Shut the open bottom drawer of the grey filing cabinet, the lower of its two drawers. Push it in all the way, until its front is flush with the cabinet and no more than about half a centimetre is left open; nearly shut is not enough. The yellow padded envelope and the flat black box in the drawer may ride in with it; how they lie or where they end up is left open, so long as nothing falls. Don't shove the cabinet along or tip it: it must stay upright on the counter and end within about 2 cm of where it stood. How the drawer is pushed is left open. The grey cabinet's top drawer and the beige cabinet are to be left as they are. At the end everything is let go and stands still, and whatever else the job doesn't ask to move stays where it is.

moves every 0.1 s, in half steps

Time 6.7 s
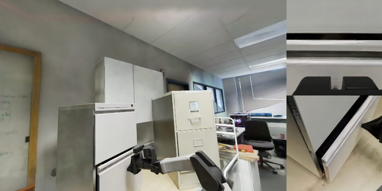C493 R468598449416515552553501585000

R457516525
R457516525
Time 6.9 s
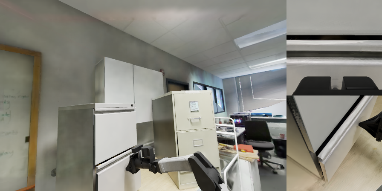C493 R465598451416515552553501585000

R464516519
R468516518
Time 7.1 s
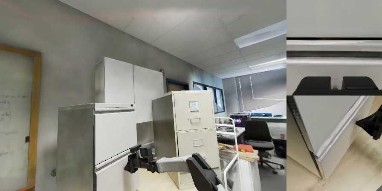C493 R463598452416515552553501585000

R473516514
R472516517
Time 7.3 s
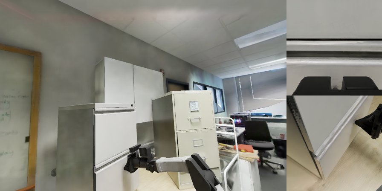C493 R462598453416515552553501585000

R470516517
R475516514
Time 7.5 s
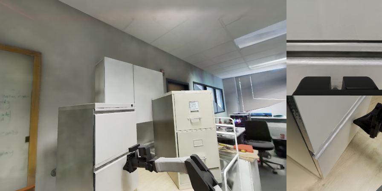C493 R461598454416516552553501585000

R475516514
R475516514
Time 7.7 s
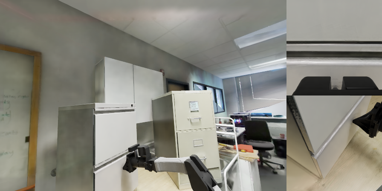C493 R461598454416517552553501585000

R475516514
R475516514504502505500
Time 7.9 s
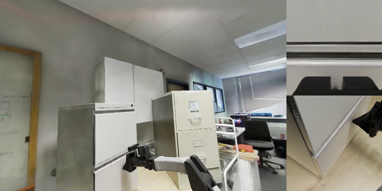C493 R461598454416519552553502585000

R475516514504502507500
R475516514504502507500
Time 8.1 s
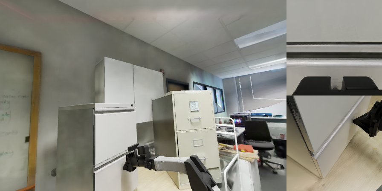C493 R461598454416519552553502585000

R475516514504502507500
R475516514505502509500
